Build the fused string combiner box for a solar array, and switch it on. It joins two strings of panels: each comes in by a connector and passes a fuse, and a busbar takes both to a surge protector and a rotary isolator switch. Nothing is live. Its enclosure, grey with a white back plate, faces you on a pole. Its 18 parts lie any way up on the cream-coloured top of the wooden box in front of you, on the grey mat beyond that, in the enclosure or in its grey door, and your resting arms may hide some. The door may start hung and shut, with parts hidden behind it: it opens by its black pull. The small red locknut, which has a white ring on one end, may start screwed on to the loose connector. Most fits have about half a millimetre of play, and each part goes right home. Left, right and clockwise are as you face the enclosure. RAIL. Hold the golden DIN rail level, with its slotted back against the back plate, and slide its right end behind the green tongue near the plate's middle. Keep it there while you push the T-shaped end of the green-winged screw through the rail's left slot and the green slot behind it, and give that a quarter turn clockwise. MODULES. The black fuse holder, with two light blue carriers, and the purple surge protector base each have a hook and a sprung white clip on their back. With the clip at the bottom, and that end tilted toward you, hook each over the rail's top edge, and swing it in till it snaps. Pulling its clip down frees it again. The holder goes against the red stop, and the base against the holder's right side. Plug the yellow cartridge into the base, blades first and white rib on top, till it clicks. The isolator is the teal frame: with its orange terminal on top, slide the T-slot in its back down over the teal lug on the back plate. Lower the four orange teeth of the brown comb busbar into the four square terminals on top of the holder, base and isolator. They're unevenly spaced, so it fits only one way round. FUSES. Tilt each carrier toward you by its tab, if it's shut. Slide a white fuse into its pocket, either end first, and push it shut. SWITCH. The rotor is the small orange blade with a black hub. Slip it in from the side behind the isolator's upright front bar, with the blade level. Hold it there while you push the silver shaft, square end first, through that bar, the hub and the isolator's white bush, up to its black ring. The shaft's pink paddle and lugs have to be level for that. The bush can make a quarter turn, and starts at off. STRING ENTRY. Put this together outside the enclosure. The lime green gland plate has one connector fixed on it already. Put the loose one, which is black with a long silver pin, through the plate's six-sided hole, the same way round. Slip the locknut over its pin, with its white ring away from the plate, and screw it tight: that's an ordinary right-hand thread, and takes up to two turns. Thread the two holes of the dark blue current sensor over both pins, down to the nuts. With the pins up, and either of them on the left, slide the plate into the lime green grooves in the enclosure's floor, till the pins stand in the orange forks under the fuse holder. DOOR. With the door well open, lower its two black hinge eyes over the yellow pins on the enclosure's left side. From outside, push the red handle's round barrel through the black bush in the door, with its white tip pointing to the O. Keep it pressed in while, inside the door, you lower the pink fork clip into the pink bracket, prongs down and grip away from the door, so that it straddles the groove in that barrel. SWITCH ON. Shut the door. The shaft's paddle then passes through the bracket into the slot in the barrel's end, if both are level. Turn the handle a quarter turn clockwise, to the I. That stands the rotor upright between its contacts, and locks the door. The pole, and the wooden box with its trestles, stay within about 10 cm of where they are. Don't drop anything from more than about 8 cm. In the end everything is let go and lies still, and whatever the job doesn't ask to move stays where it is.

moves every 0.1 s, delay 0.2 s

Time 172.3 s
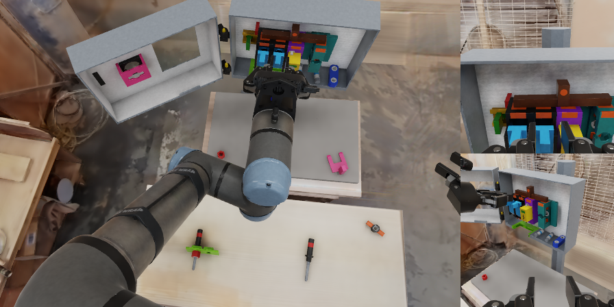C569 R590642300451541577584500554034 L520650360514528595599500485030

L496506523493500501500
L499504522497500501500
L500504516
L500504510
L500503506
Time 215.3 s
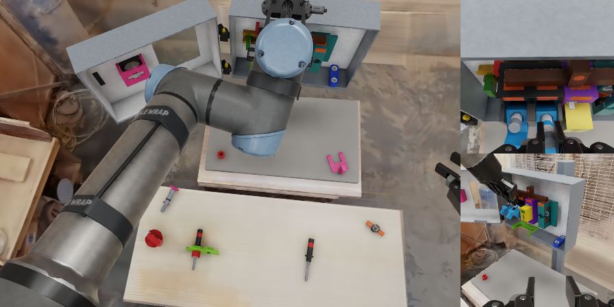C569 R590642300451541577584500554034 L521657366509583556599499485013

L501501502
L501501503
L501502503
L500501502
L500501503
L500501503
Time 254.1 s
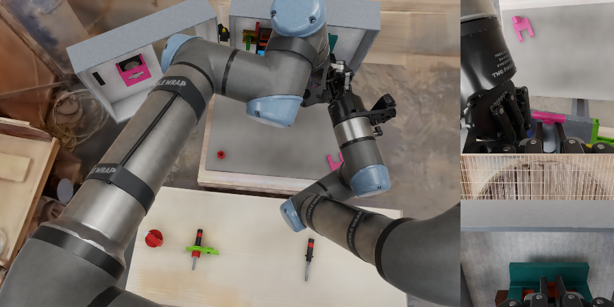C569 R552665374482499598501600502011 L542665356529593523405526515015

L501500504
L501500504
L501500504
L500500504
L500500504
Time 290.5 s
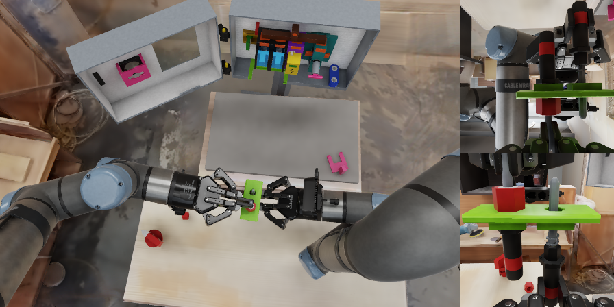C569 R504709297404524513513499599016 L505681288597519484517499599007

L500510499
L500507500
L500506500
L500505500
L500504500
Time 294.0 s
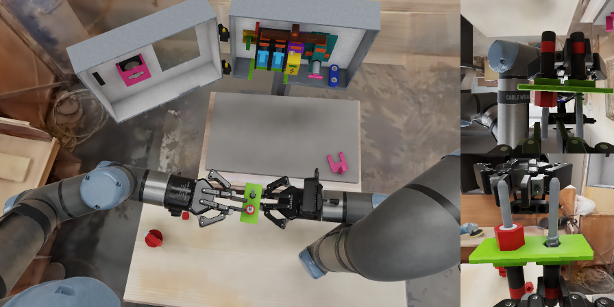C569 R504709297404524513513499599016 L500687289597519484516499599019

L455516506529515497527
L461526504539519496527
L465533503545523495527
L468537502549525494516
L469539502551526494500
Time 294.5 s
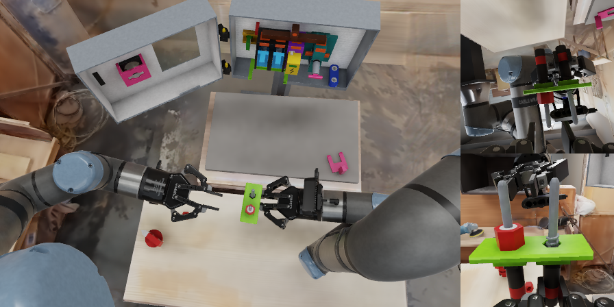C569 R504709297404524513513499599016 L486689291595521478527478594037

L469540502552526494500
L469541502553526494500
L470541502553526494500
L470541502553526494500
L470541503553527494500
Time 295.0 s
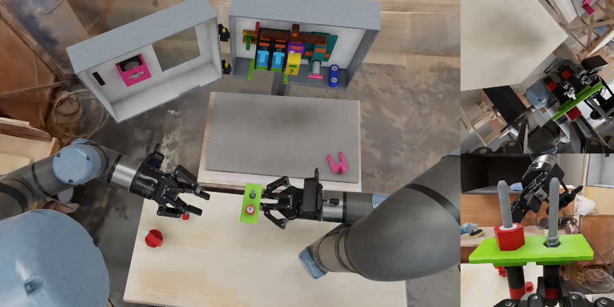C569 R504709297404524513513499599016 L477700291589532468545434560046

L470541503553527494500
L470542502552527494500
L470542502552527495500
L471542502552526495500
L471541502553526495500
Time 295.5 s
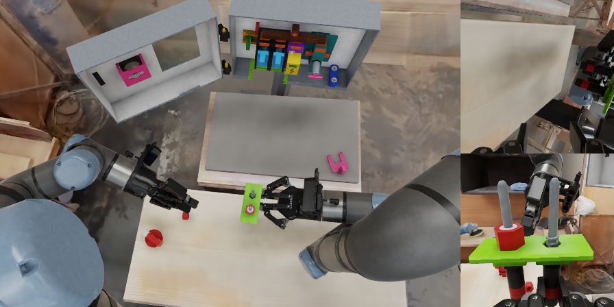C569 R504709297404524513513499599016 L467713292581548466549413496046

L471541502553526494500
L471540503553526494500
L471540503553527494500
L471540503552527495500
L471540502552527495500
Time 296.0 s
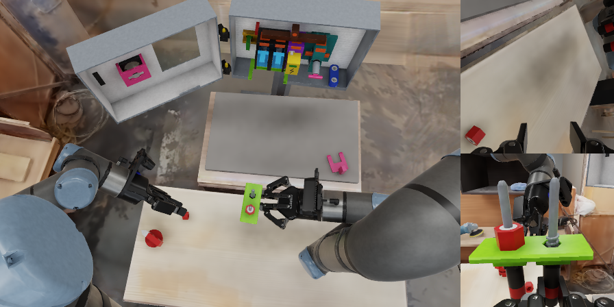C569 R504709297404524513513499599016 L459724293576560475538427443046

L471540502552526495500
L472539502551526495500
L473538503550525494500
L478532502542521495500
L483526501534516496500
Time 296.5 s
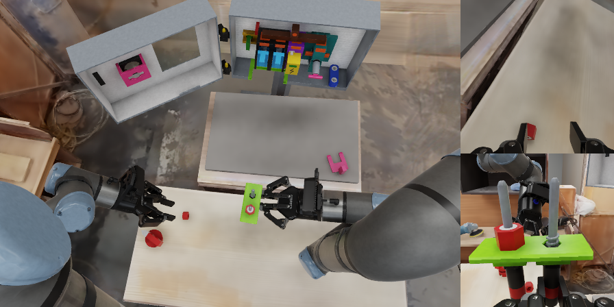C569 R504709297404524513513499599016 L449736294574566491511474404046

L489517500522511498500
L494511500513506499500
L497506499507503499500
L499504499503502499500
L500502499
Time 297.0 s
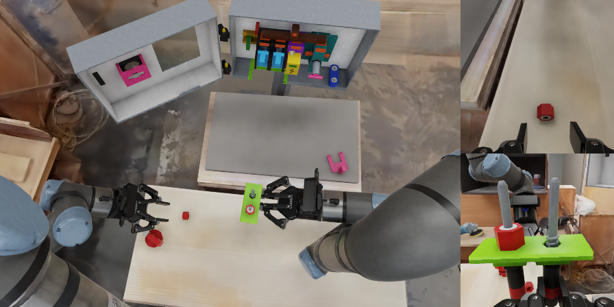C569 R504709297404524513513499599016 L445742295575566499498501400046

L501502499
hold
hold
hold
hold
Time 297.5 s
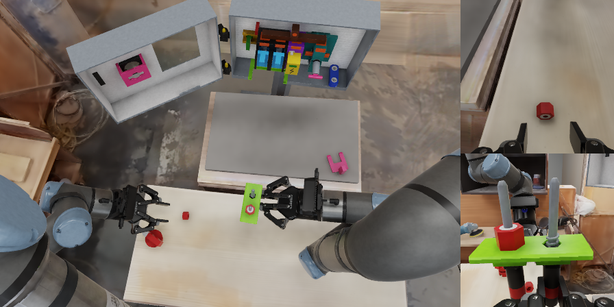C569 R504709297404524513513499599016 L445743294576566499496503400046

L506505500
L512511499501499501500
L522520499
L531527498
L534529498
L534529498
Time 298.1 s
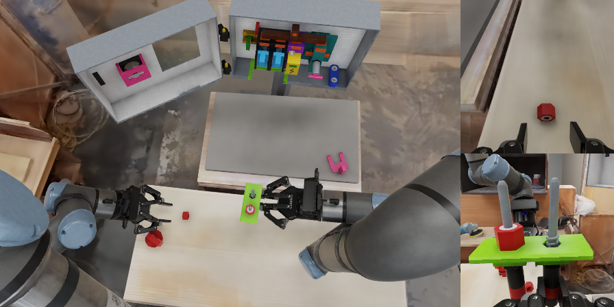C569 R504709297404524513513499599016 L447745295575566500497503400046

L527523498
L521517498
L513511498
L508506499
L505503499500500500460
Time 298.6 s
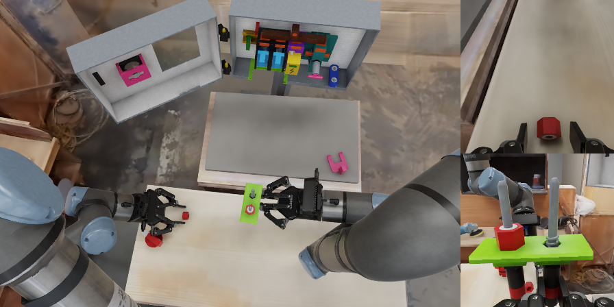C569 R504709297404524513513499599016 L456753294575566500497504400046

L503501499500500500460
L502501499500500500460
hold
L501500499500500500464
L500500499500500500475
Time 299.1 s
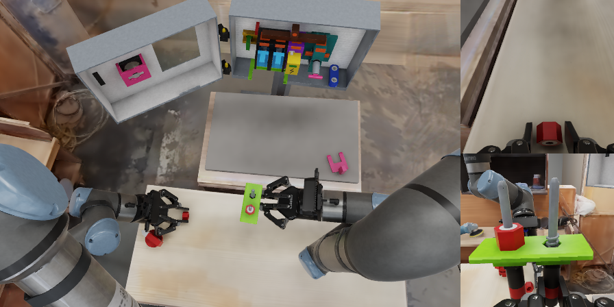C569 R504709297404524513513499599016 L457754294575566500497504400030

L500500499500500500475
L500500500500500500475
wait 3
L499495500
L500489500
L500476500499499501490
L501464500498498502490
L506455500491493506490
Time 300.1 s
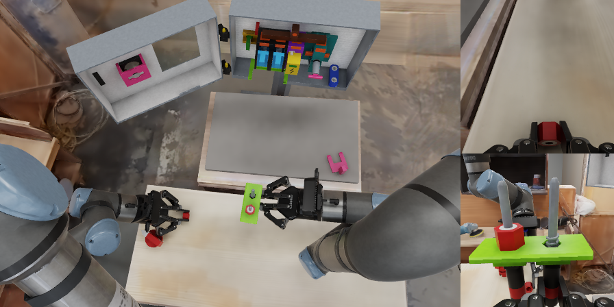C569 R504709297404524513513499599016 L458753294575566500497503400025

L511450500484488509490
L516448499477483513490
L520447498471478516490
L523447498467475519490
L524446497465473521490
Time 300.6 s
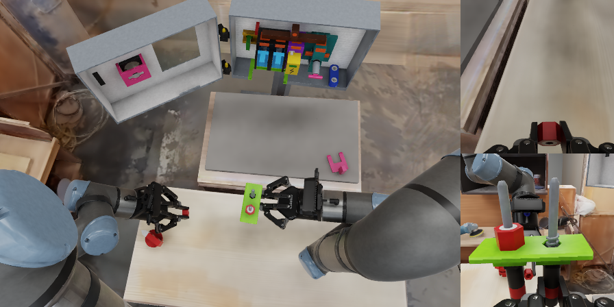C569 R504709297404524513513499599016 L460739294570572498508489401025

L525445498463472522490
L525443498462471523490
L526442498461470523490
L527441498461469524490
L528440498461469524490
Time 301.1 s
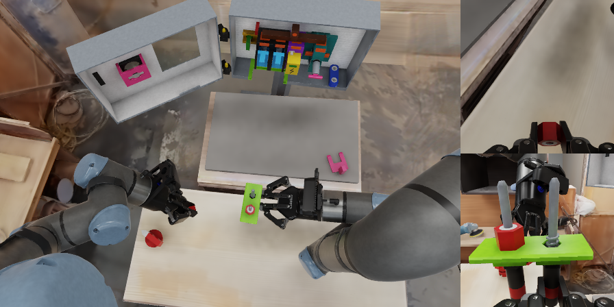C569 R504709297404524513513499599016 L467725293557581487537460416025

L528439498461469524490
L528439497460469524490
L528438497460469524490
L529438497460469524490
L531439498461470525490
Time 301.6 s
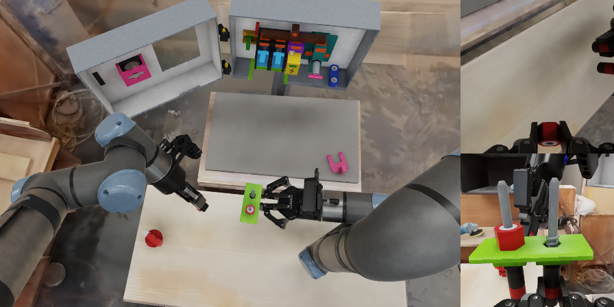C569 R504709297404524513513499599016 L475708293545583468570445454025

L536442500464470526490
L541445502466471528490
L546451505472474529490
L548456506476476529490
L548463507481480528490
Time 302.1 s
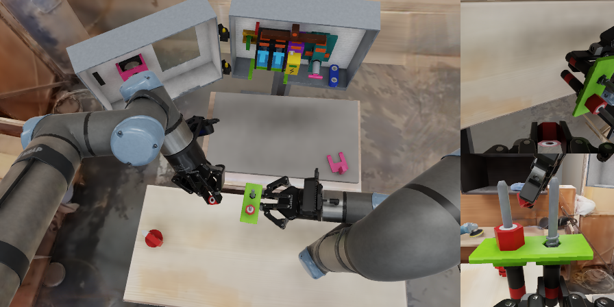C569 R504709297404524513513499599016 L485690293538577448590456501025

L546468508485483526490
L541474508488486523490
L537478507490488521490
L530487506492491517490
L524494505494493513490
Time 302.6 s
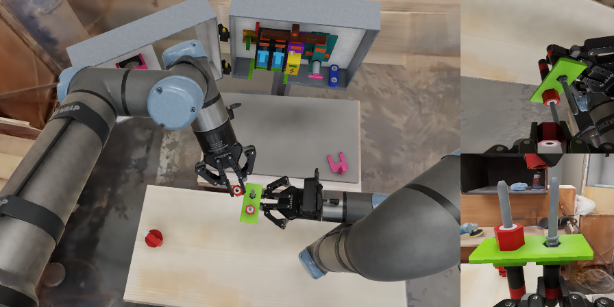C569 R504709297404524513513499599016 L499679295529574439595485527025

L516502503496495509490
L510508502498497505490
L505510501499498503490
L502510501
L501507501
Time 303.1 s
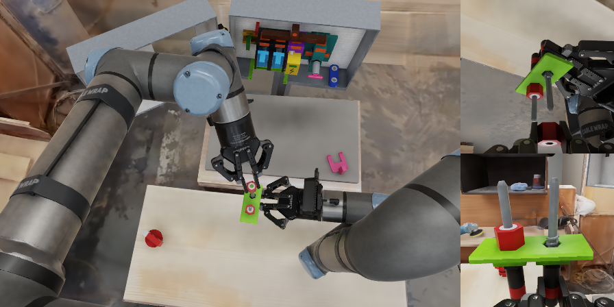C569 R504709297404524513513499599016 L506678296524574437594499534025

L500505500
L500503500
hold
hold
hold
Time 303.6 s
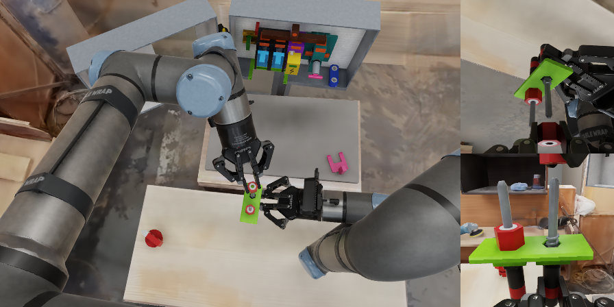C569 R504709297404524513513499599016 L506680297523574437594500535025

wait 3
L501500499
L502501499
L502501499499501500490
L503501499
L502502499
L501502500
L501502500
L500503501
L500503501
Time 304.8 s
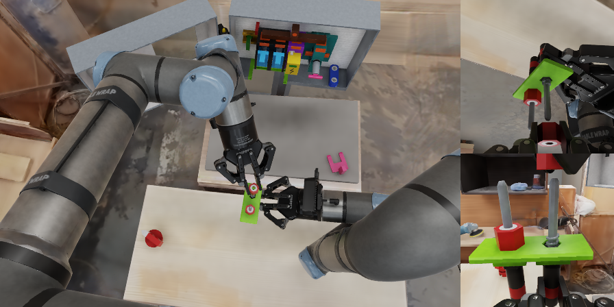C569 R504709297404524513513499599016 L507681296523573436594501534025

L500504501
L500504500
L500504500
L500504500
L500504500
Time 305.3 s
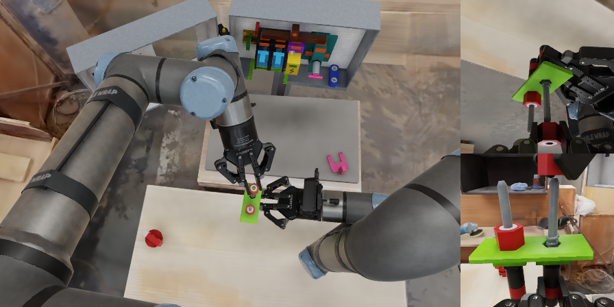C569 R504709297404524513513499599016 L507682296523573436594501534025

L500504500
L500504500
L500504500
L500504500
L500504500
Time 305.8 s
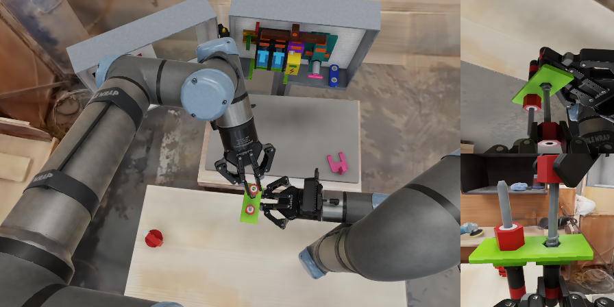C569 R504709297404524513513499599016 L507683296523573436594501534025

L500504500
L500504500
L500504501
L500504501
L500504500
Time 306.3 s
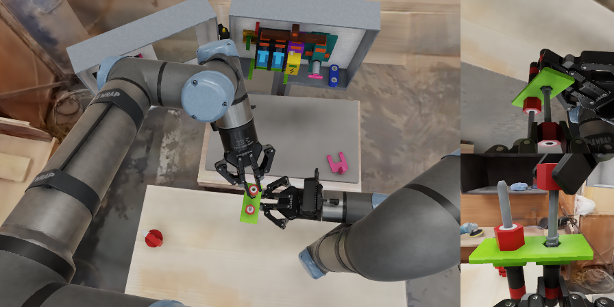C569 R504709297404524513513499599016 L507684296523573436594501534025

L500503500
L500503500
L500503500
L500503500
L500503500
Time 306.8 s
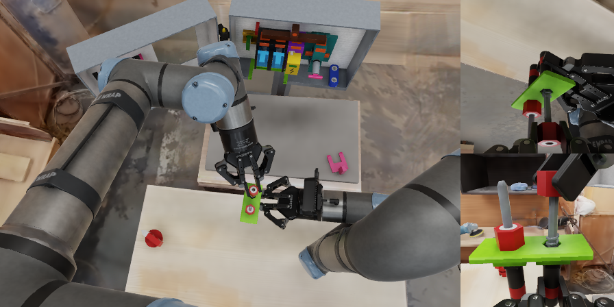C569 R504709297404524513513499599016 L507685296523573436594501534025

L500503501
L500503500
L500503500
L500503500
L500502500
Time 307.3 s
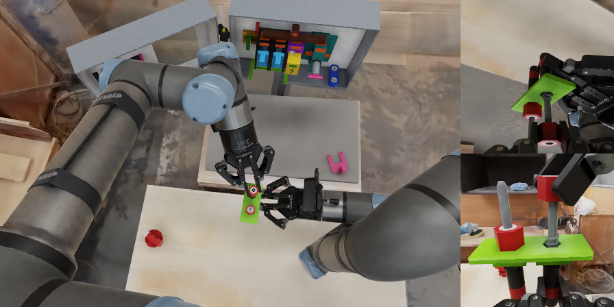C569 R504709297404524513513499599016 L507686296523573436594501534025

L500502500
L500502500
L500503500
L500503500
L500504500
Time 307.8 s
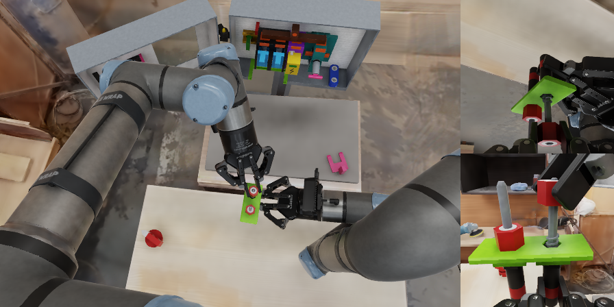C569 R504709297404524513513499599016 L507687296523573436594501534025

L500504500
L500504500
L500504501
L500503501
L500503501
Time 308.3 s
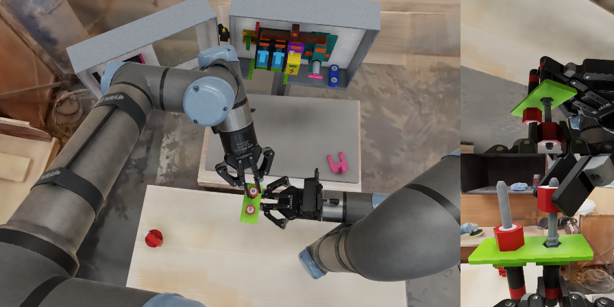C569 R504709297404524513513499599016 L507688296523573436594500534025

L500503500
L500504500
L500504500
L500504500
L500504501
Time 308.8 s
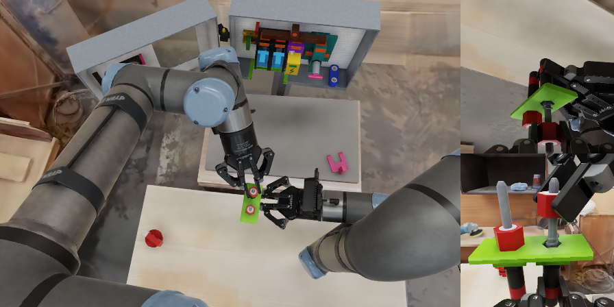C569 R504709297404524513513499599016 L507689296523573436594501534025

L500503501
L500503501
L500503500
L500504500
L500504500
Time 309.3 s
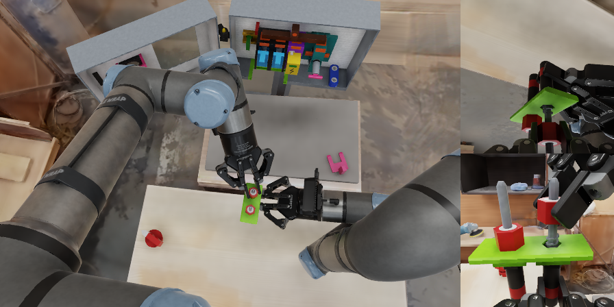C569 R504709297404524513513499599016 L507690296523573436594501534025

L500504500
L500504500
L500504500
L500504500
L500504500
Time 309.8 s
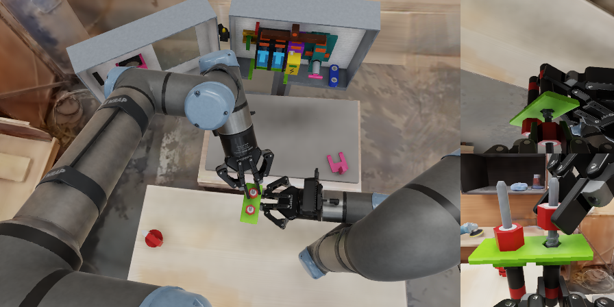C569 R504709297404524513513499599016 L507692296523573436594500534025

L500504500
L500503501
L500503501
L500503501
L500502500
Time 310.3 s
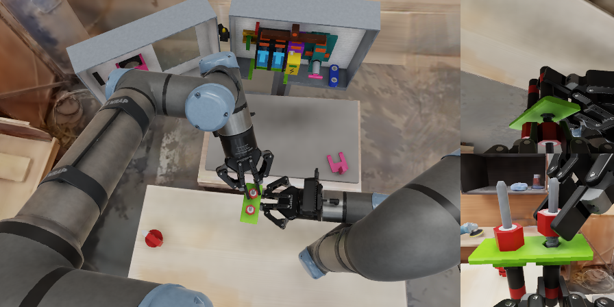C569 R504709297404524513513499599016 L507693296523573436594500534025

hold
L500501500
hold
hold
hold
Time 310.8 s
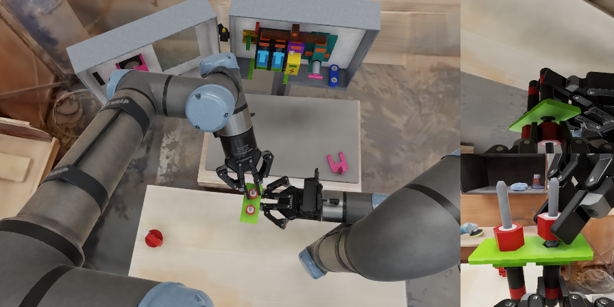C569 R504709297404524513513499599016 L507694296523573436594500534025

hold
L500500501500500500514
L500500501500500500508
L500500501500500500508
L500499501500500500508
L500499501500500500506
hold
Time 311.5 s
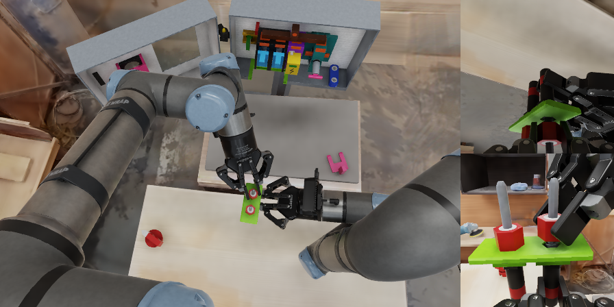C569 R504709297404524513513499599016 L507694296523573436594501534030

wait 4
L499497503
L498493506
L494483515
L492474523
L490467527502498501500
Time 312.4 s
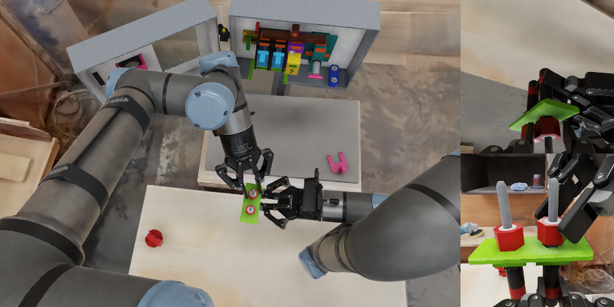C569 R504709297404524513513499599016 L506693297523573436594500534032

L489463529504496503500
L493470518513490508500
L497477507521485514500
L502484496530479518500
L505490486535475522500
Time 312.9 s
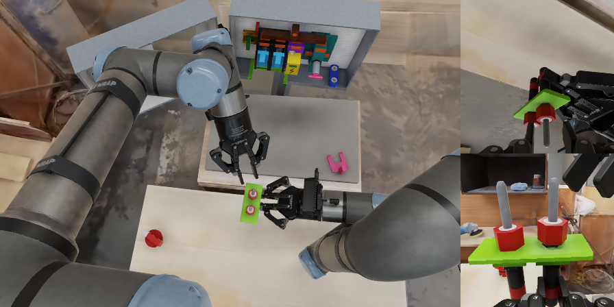C569 R504709297404524513513499599016 L504684304523576439593502537032

L506493481538473524500
L507494479540471524500
L506498480537474522500
L505501481533476519500
L504509486524483514500
